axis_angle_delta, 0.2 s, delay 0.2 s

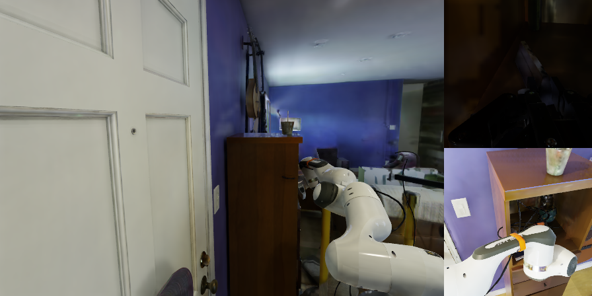R 621 475 -360, -49 80 -35, 86 50 -7, 21. Camera -625 97 100, 87 48 -13, 48 -88 -3

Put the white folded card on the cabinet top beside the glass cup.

position: 5.4 -5.8 5.2; rotation: 0.01 0.00 -1.00 13.1; gripper: 0.0
